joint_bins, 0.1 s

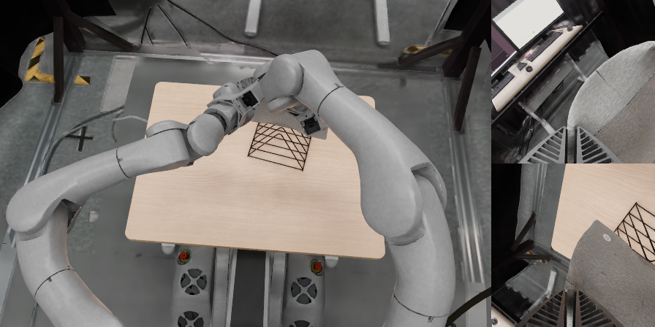R joints 51 -3 -136 -67 -13 58 51, 663 -134 394, 52 -33 -79, -23 84 -50, 8. L joints 3 49 69 -120 -76 59 27, 696 17 395, 82 -35 -46, -56 -63 -54, 8. Camera 10 12 1300, 45 2 -89, 7 -100 2

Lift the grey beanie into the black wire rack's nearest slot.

127 128 128 126 128 126 128 0 130 128 128 127 127 128 133 0
